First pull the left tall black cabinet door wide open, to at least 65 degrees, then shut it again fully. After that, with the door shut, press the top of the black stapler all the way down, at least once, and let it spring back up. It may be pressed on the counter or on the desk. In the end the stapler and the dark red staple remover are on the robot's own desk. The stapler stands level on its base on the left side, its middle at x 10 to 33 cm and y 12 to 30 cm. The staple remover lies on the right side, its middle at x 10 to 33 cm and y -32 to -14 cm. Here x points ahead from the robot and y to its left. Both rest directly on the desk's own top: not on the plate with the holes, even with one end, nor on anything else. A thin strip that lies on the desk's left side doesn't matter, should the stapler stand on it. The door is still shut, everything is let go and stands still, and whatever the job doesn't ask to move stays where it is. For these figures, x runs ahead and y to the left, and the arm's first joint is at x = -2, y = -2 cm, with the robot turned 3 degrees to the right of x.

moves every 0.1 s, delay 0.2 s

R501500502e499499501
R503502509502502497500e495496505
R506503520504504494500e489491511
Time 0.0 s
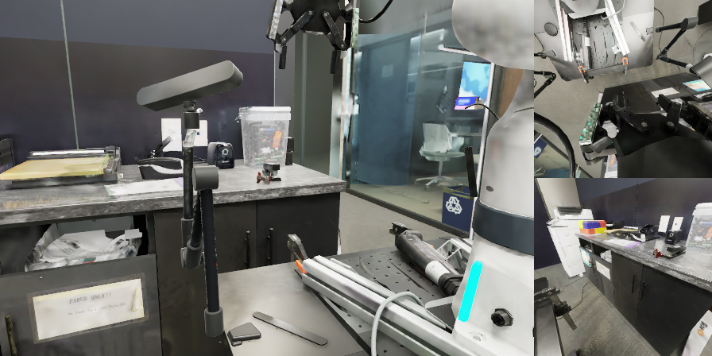C512 R517490399492599511402494482088e587412291

R508505530505506492500e482485518
R509506537506506490500e478483523
R510507543508506489500e475482528
R507509547509506489500e474482534
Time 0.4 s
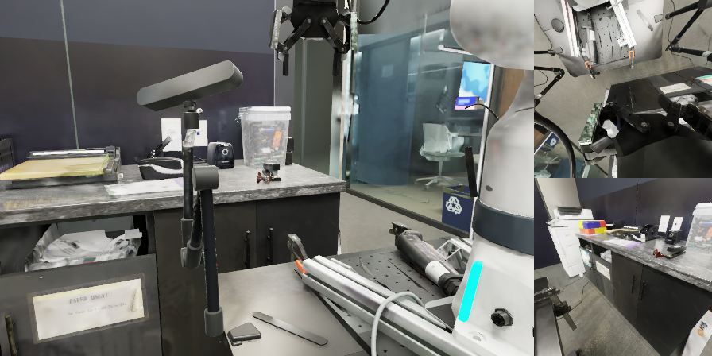C512 R520492408501599517401503488088e583409296

R505511551510505489500e473482540
R502514554510504490500e473483546
R496518555510502491500e474486551
R492521554510500493500e477490554
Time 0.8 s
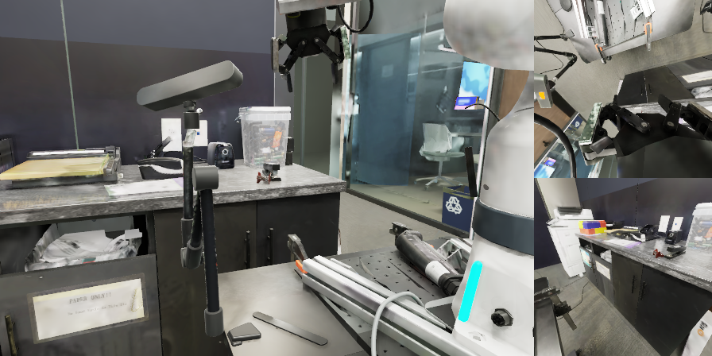C512 R523496428518594529402520497088e573402310

R486526552510498496500e480494557
R482530547508497499500e484498558
R478534543506496502500e488502559
R474536537505495505500e492506559
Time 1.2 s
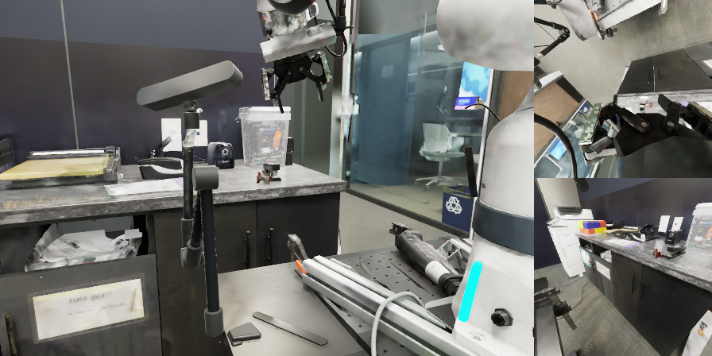C512 R520506449525587541404528499088e564398332

R473538531504495507500e497510556
R473538523503495508500e500513552
R472535518501495509500e503515549
R473532514500495510500e508516545
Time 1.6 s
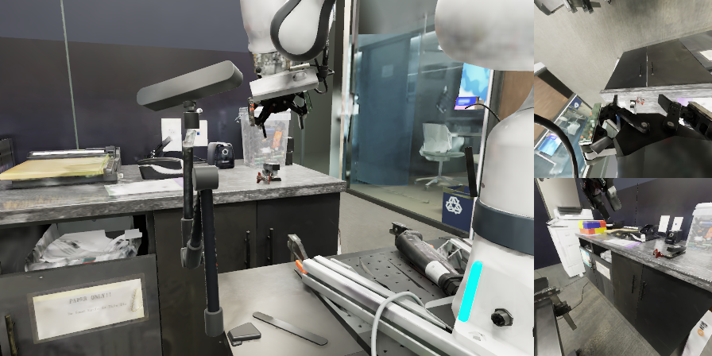C512 R509521463516586548402521494088e562401356

R476530509499496510500e507516539
R478524504499497509500e506515531
R484516503499498508500e507512523
R489512502499498506500e506509517
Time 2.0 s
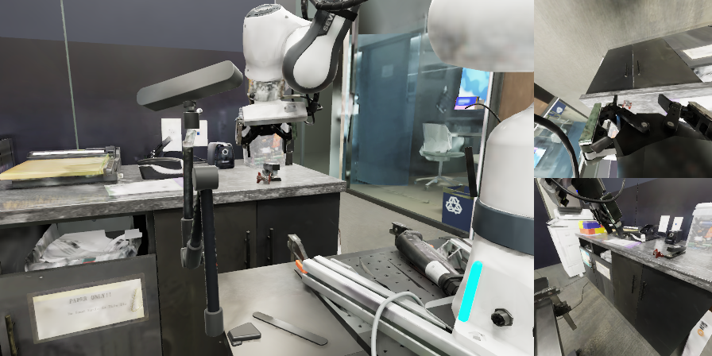C512 R499535468500588548401507488088e564407373

R493507501500499503500e504506510
R496502500e501502504
hold
hold
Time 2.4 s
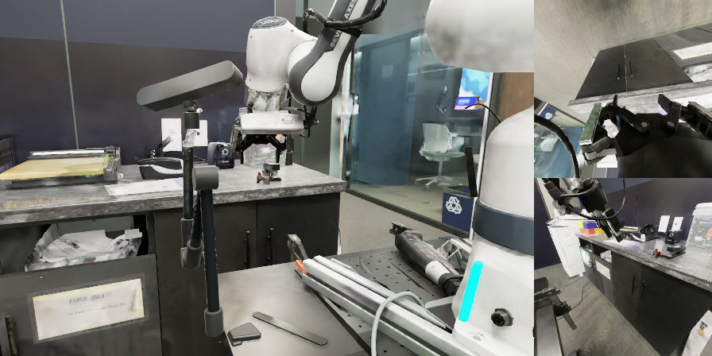C512 R495539468493588547401500485088e566411379

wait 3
R499513501502500501500
R498526503505500501500
R496536506506499501500
R495533508507500501500
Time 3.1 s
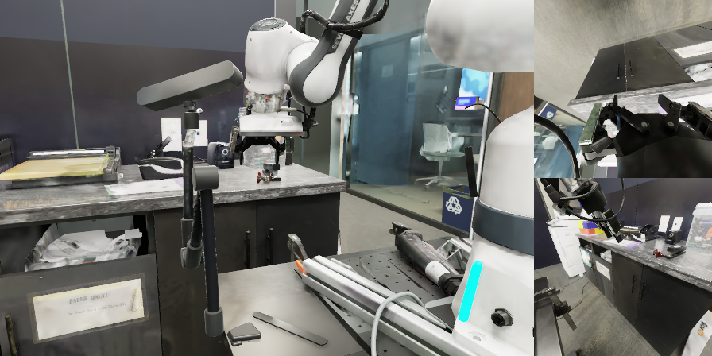C512 R494542468493587549401500486088e565412381

R496529508507500502500
R496530505507500502500
R496532508506500501500
R495532509506500501500
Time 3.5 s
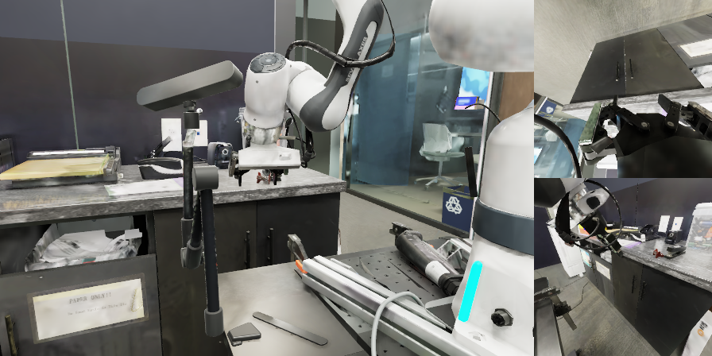C512 R493555470492582556401500486088e563420391

R493531511505500501500
R495530513504499501500
R494529516
R493527518
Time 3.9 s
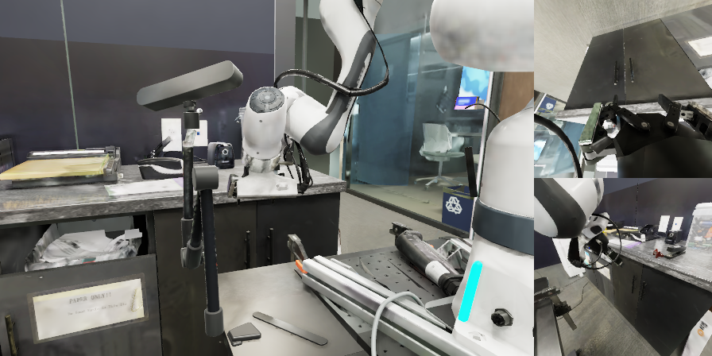C512 R492568474491578562401500486088e561430400

R492526520501500500460
R492526520501500500460
R493527520501500499460
R494526521500499499470
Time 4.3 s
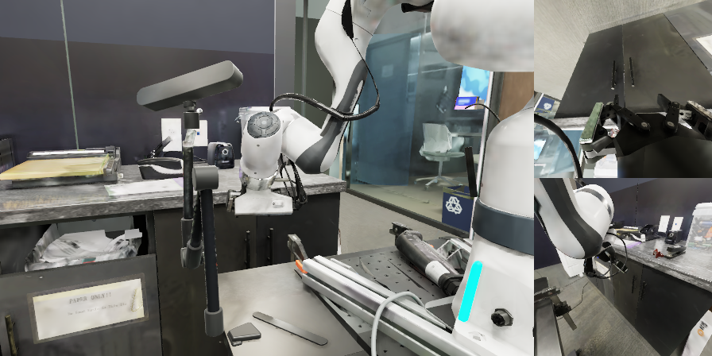C512 R489579481490577564401499486081e560441407

R494526522500499500479
R495526520500499500488
R497516512
R496513510
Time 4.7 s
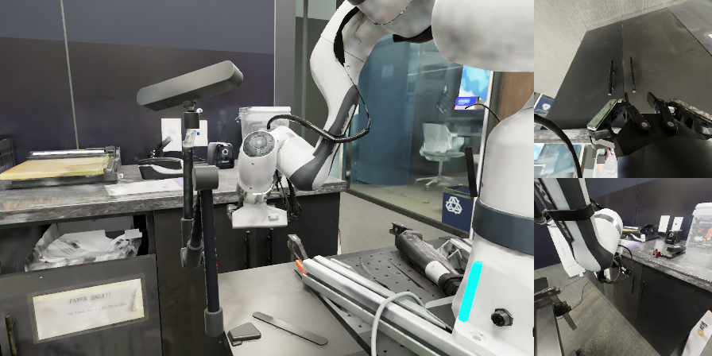C512 R487590489491576564401500486047e558453412

R497511511
R498517512
R498514507
R497508506
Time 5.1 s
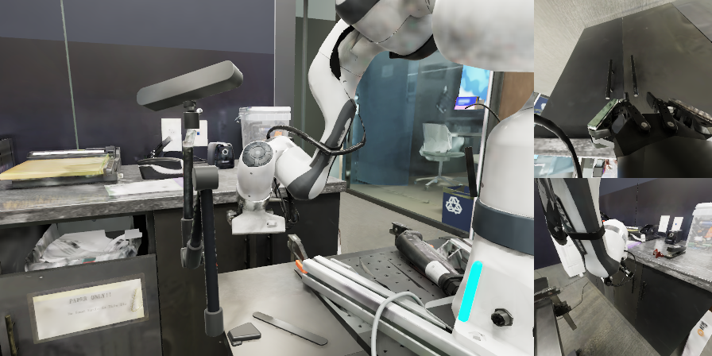C512 R487595494491576564401500486045e557460414

R498506506
R499509505
R499509505
R498507505
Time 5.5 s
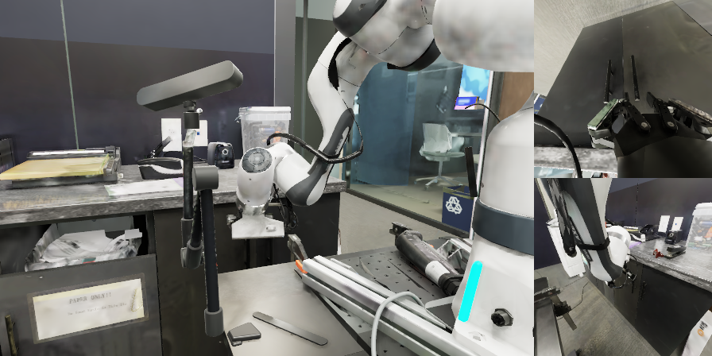C512 R486599497491576564401500486045e556465415

R498507504
R499507503
R499505502499500500460
R499502501499500500460
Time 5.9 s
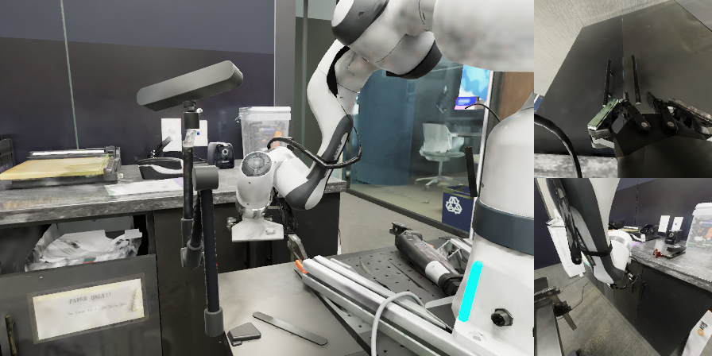C512 R486601499491576564401500486045e556468415

R500501500500499499460
R500501499500499499467
R500501499500499500476
R500501500500500500485
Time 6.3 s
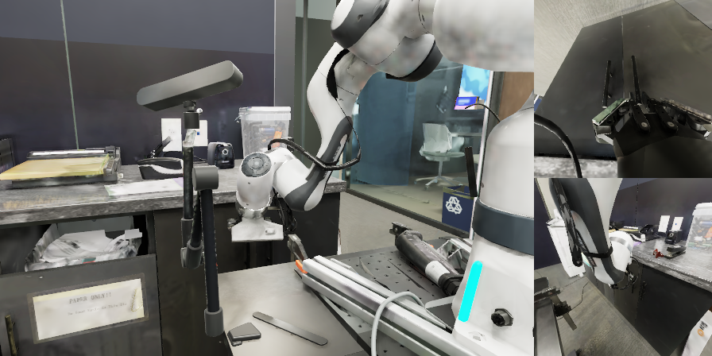C512 R485602499491576564401500486019e556469415

R501501500500500500487
R501501500500500500487
R501501500500500500487
hold
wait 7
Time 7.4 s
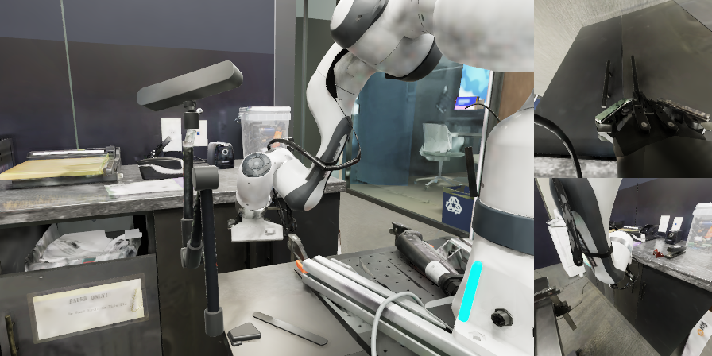C512 R485602499490576564401499485012e555469415

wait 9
R503501488498504499490
R505501477496508499490
R507502464495511499490
R506502461494512499490
R503502461494512499490
R502502461493512499490
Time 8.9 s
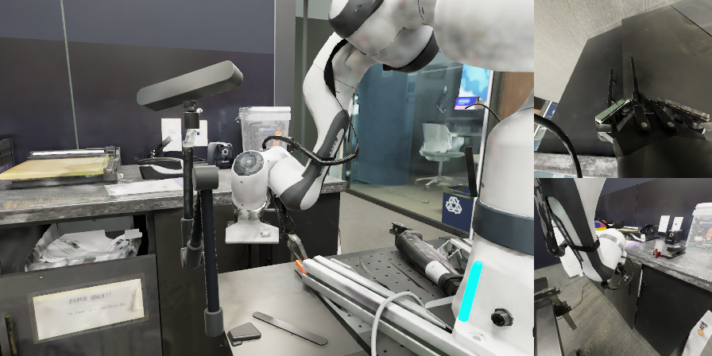C512 R487602491498579561400499498012e554464414

R499502461494511500490
R498502461493511500490
R496502462493511500490
R494502461493511500490
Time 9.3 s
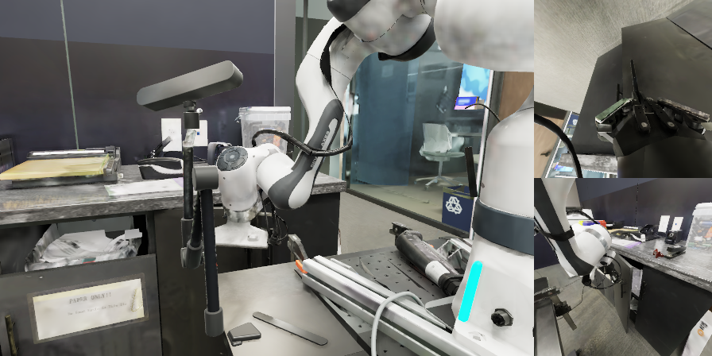C512 R487602476507584554401499515012e552459412

R492502462494511501490
R490502463494511501490
R488502464494511501490
R486502463493511501490
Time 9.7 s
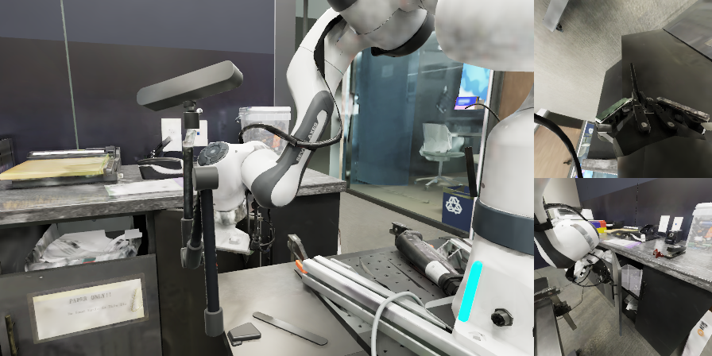C512 R484602462514588546405499532012e550457411

R484502464494511502490
R482502465494511502490
R480502466494511502490
R478502467493511502490
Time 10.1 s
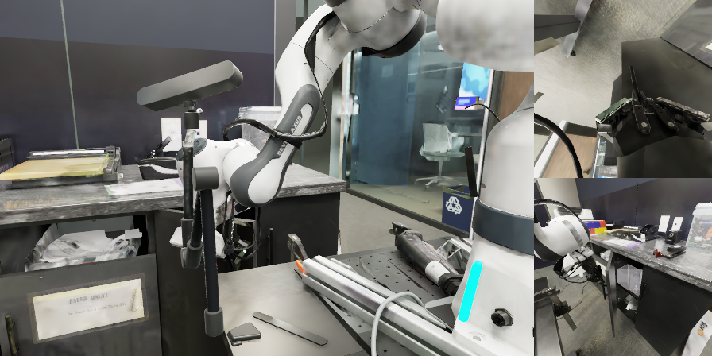C512 R478602449519591537412499548012e546457410

R476502468494511503490
R476502470494511504490
R484502481496506502490
R485502484496505502490
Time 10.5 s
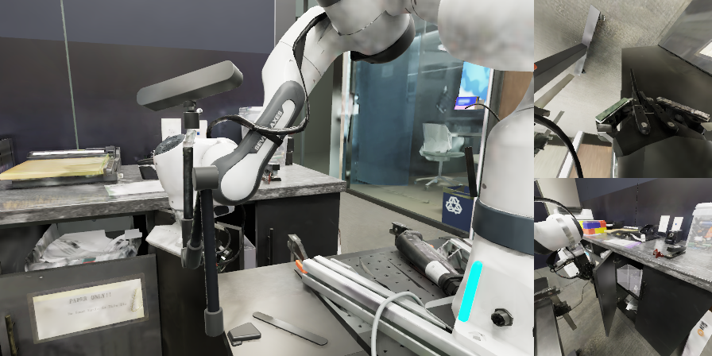C512 R470602437521594527422499563012e543459409

R485502485497506502490
R482502482496506502490
R486502486497503501490
R488502489497503502490
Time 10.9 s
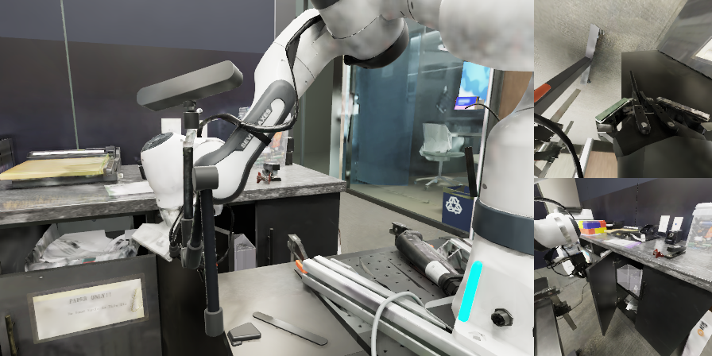C512 R464602432520595522429499570012e540461409

R490502490497503502490
R489502490497503502490
R490502491498502501490
R490502491498501501490
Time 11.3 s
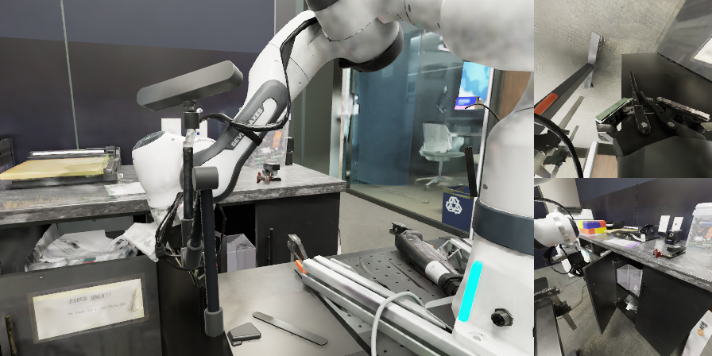C512 R461602429520596519432499574012e538462408

R490502491498501501490
R490502491498502502490
R492502493e494500497
R495502495e495499497
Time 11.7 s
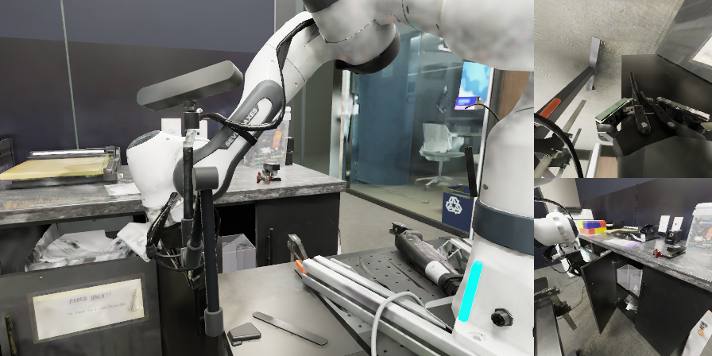C512 R458602427520596518435499576012e537463408

R497502496
R497502496
R497502496
R497502496
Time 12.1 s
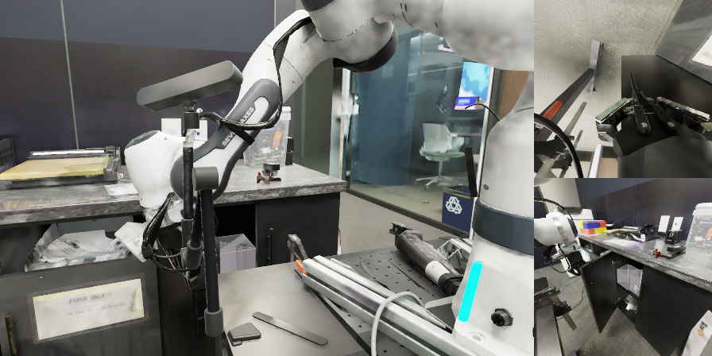C512 R457602426519597517436499577012e536462407

R497502496
R497502496
R497502496
R497502496
R497502496
R497502496
R497502496
R497502496
R508502504500494499490
R519502512501490497490
R526502519502488497490
R526501521503488498490
R523501521503488498490
R522501522504488497490
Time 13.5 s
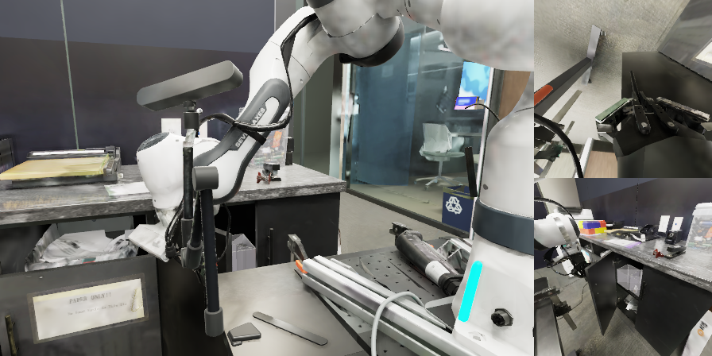C512 R465602433521595523426500568012e539460408

R520501523503488497490
R520501524504488498490
R518501525503489498490
R517500526504488498490
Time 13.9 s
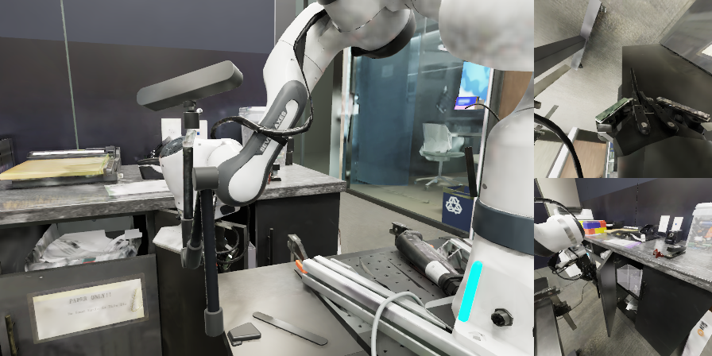C512 R475602443520592532416500554012e543457409

R515500527504488498490
R514500528504488498490
R512500529504489498490
R511500530505489498490
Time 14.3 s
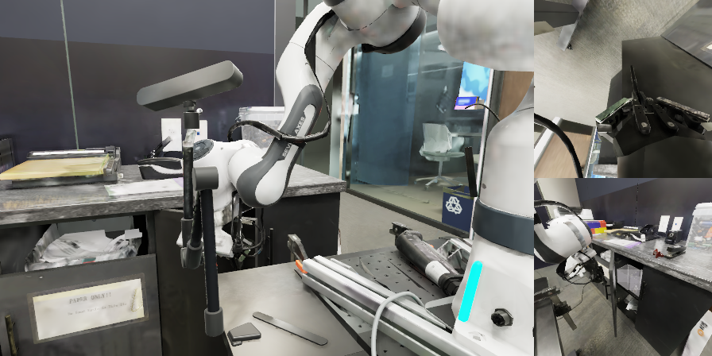C512 R481602455517590541408499539012e546456409

R510500531505488498490
R508500532505488499490
R506500535505489499490
R506499540506488499490
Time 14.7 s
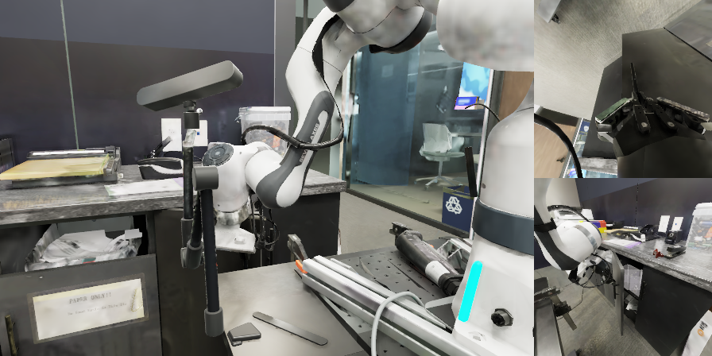C512 R485602467511586549403500523012e549457411

R503499539505488499490
R501500534505489500490
R499499532505490499490
R498499528504491500490
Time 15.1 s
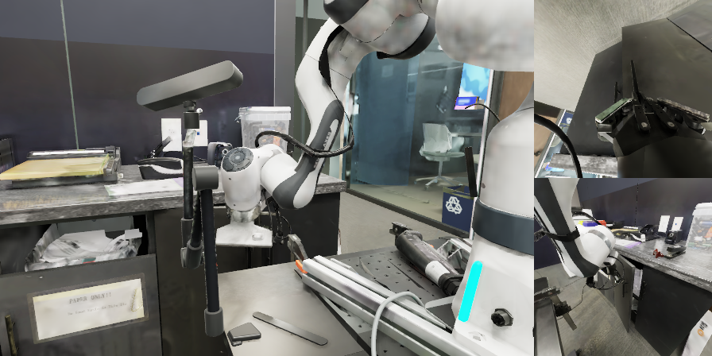C512 R487602482503582557400499505012e551460412

R498500519502494500490
R498499515503495500490
R498499514503496500490
R498499510502497500490
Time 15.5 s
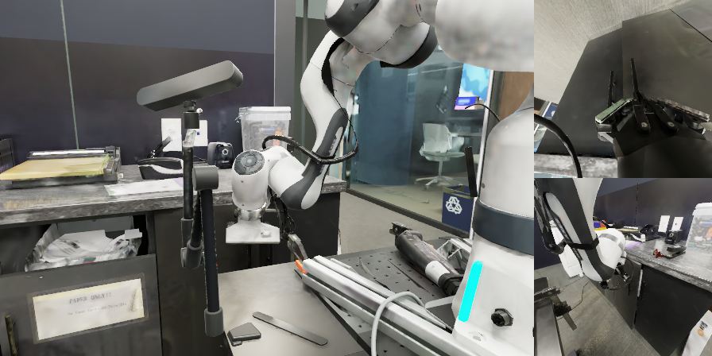C512 R487602492496579561400500494012e552464414

R498499509501498500490
R498499508501498500490
R498499510501497500490
R499500507
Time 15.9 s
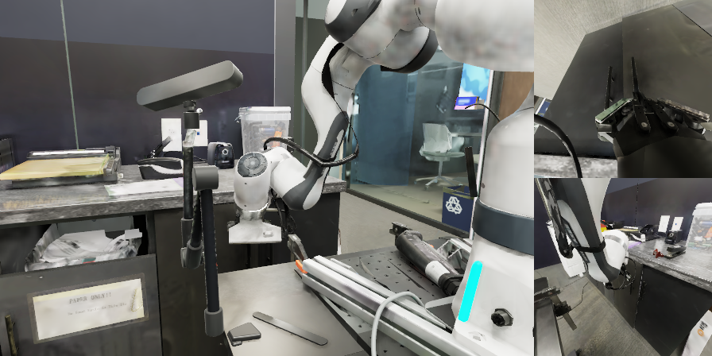C512 R486602495493578563401500490012e552466414

R499499506501498500490
R499499506
R498499507501498500490
R498499507
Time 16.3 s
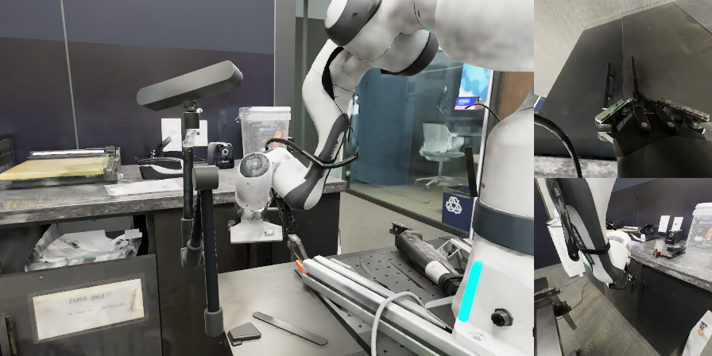C512 R485602498492577563401500487012e553468414

R499499504501499500527
R499500503501499500527
R499499503501499500527
R496499500500499501518
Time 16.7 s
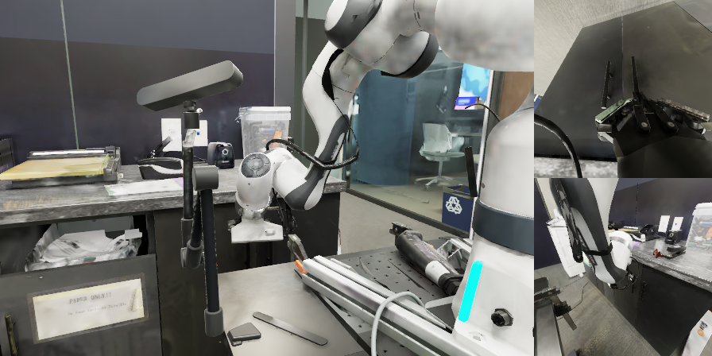C512 R486602499491576564401500485017e553469414

R495497500500499501510
R495498500
R497499500
hold
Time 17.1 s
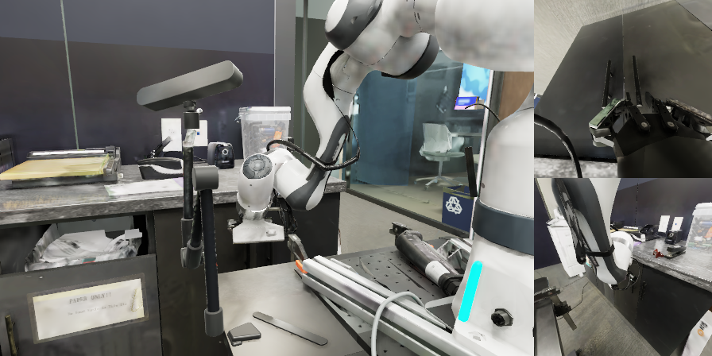C512 R485602500490576564401500485039e553469414

hold
hold
hold
hold
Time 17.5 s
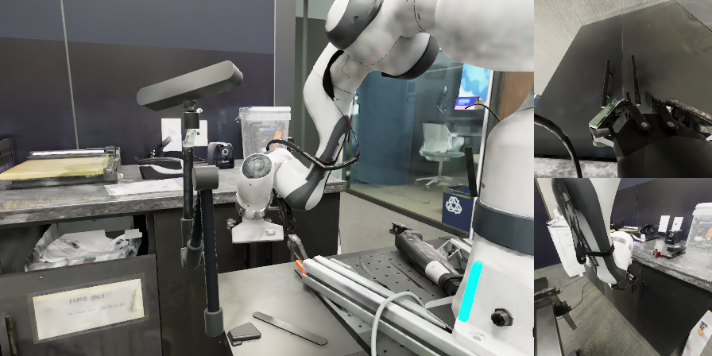C512 R485602500490576564401500484039e553468414

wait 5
R502490492
R503480483
R506471477
R507471477
R507475477
R507476477
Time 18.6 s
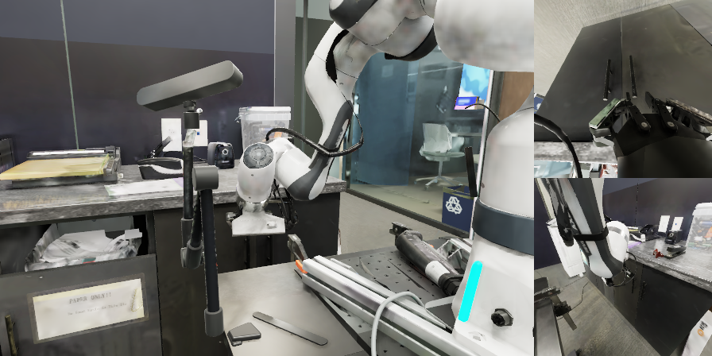C512 R486594493489576564401500484039e554459413

R508474477
R508473477
R509473478
R510472479499502500500
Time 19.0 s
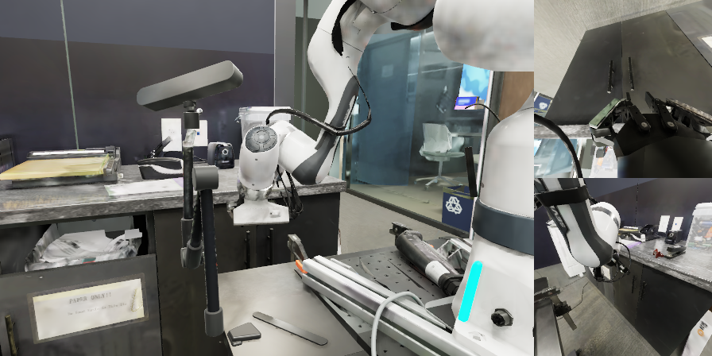C512 R487584484489576564401500484039e556446408

R514463482496506500500
R516454486493508500500
R517448496490510499532
R518450502488512500532
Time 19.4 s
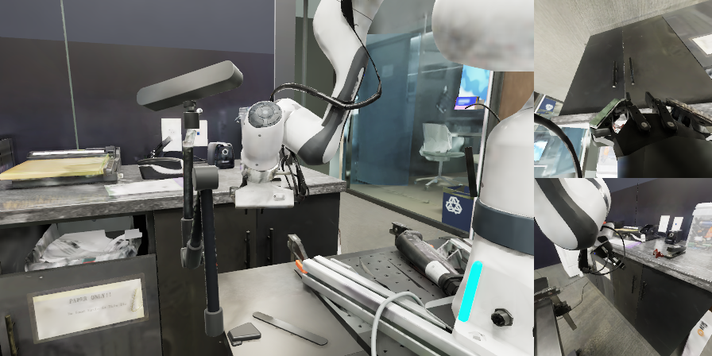C512 R491570477491578562401498488039e559433401

R514462512488511500529
R510471516489509500520
R506484523491508499512
R503489527493507499500
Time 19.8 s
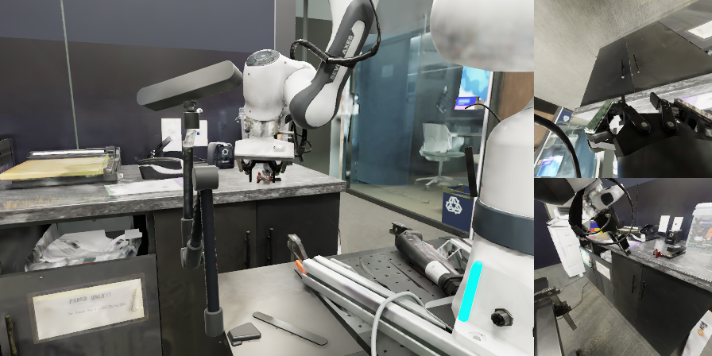C512 R497551480499586550400497504064e562421392

R500495530495505500500
R500498531495504500500
R501499533496504500500
R498498532496504500500
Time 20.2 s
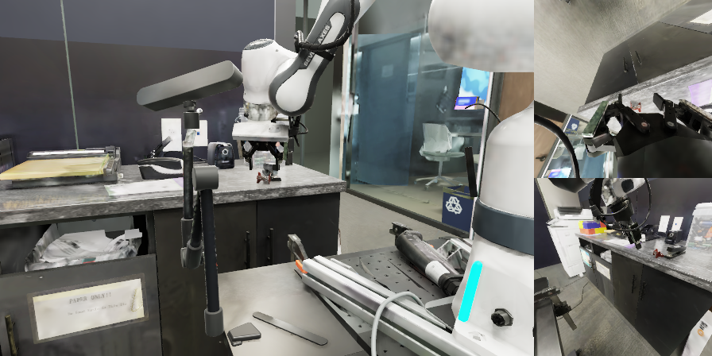C512 R498547492504591542401498513072e565424395

R498498531495504500500
R499498531495504500500
R499499519497503500500
R498500515498502499500
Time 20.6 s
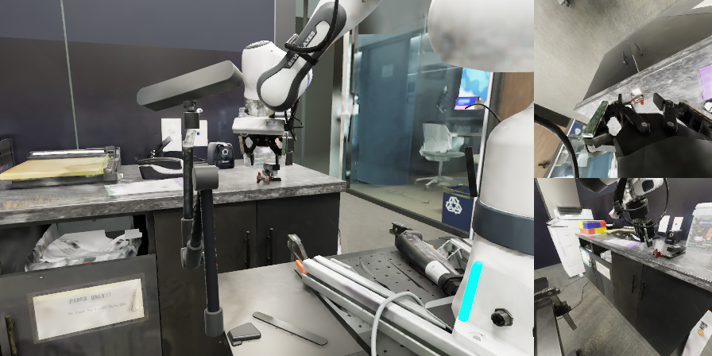C512 R499546506505593537402498519072e565432402

R498500514498502499500
R499498519497503500500
R499500512498502500500
R499500508498501500500
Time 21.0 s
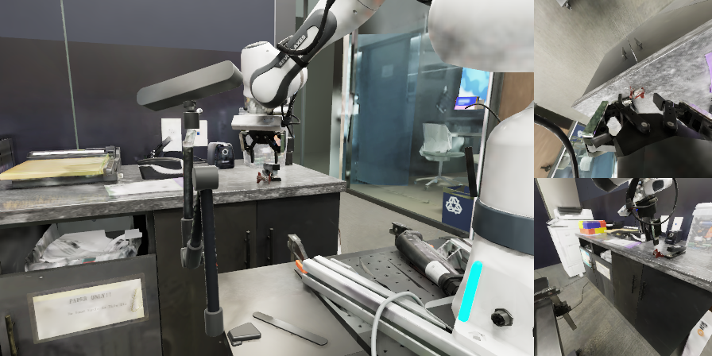C512 R499545513507594534402499522072e564438405

R498499507
R499500508498502500500
R499500507
R498499505
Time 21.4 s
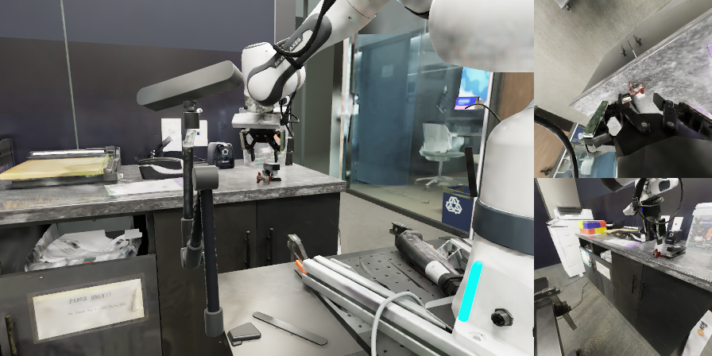C512 R499545518507594532403499524072e563442408

R499499506
R499500506498501500500
R499501503
R498500500
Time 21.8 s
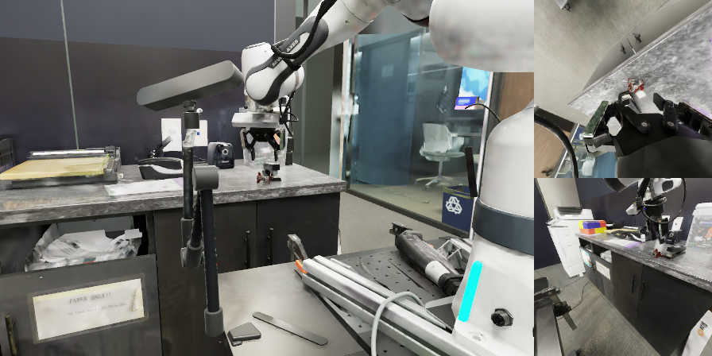C512 R499545521507595531403499525072e562445409

R498500498
R499500498
R499500498
R499500498
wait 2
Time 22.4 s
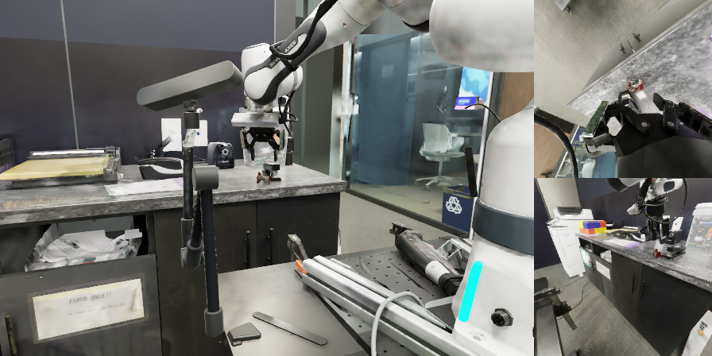C512 R498545521507595530403499525072e561446409

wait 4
R499507500500506500500
R497515499500512500500
R497523502500510499500
R499523506501505499500
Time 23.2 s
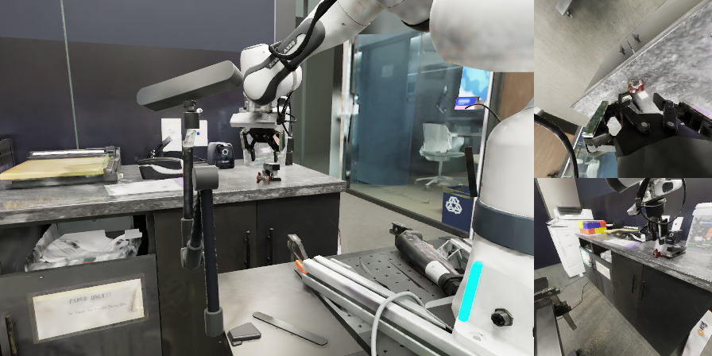C512 R498547521509595529405499531072e560447410

R503515508
R501512506
R500510505
R500512505
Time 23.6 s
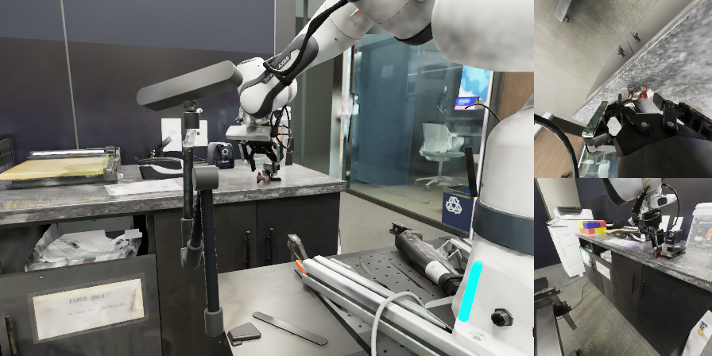C512 R498555522512595529408500538072e556453411

R501510505
R500507504
R500506504
R500507504
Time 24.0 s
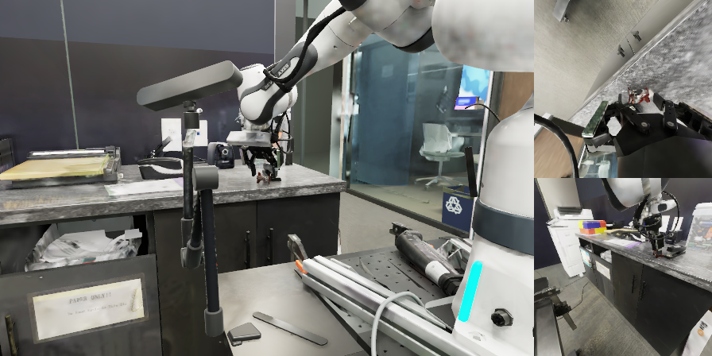C512 R499559523512595529408500538072e556456412

R501508504
R500506504
R500503503500500500460
R499501502500500500460
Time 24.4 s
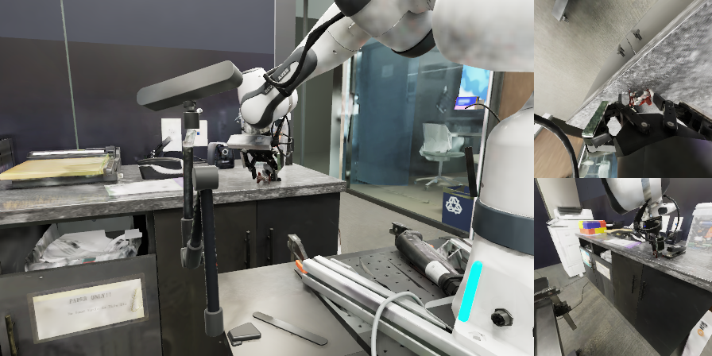C512 R499561524512595529408500538072e556458413

R500500501500500500460
R500501501500500500460
R500501500500500500460
R500501500500500500460
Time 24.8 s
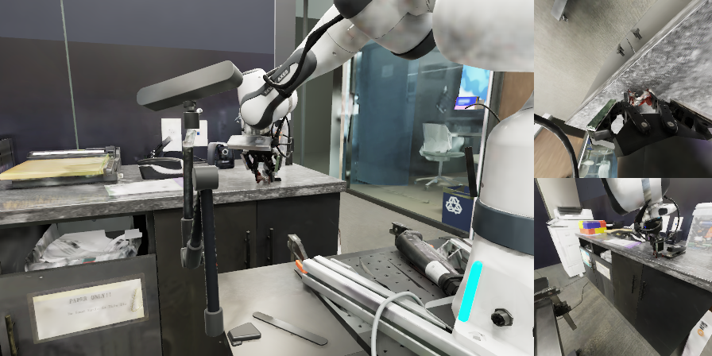C512 R499561524512595529408500538046e555458413

R500501500500500500468
R500501500500500500474
R500501500500500500474
R500501500500500500474
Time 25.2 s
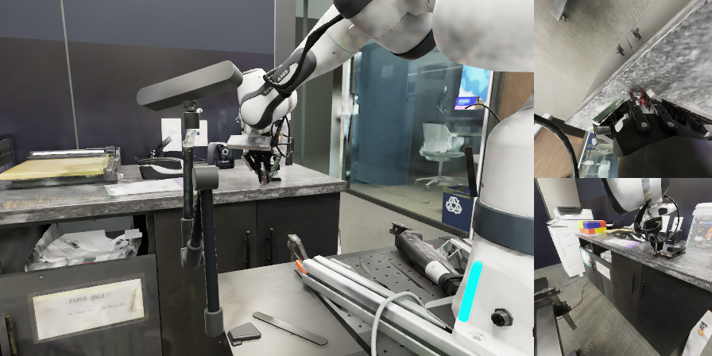C512 R499561524512595529408500538026e555458413

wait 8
R499488496
R497475492
R498455488
R499445486
R502446486
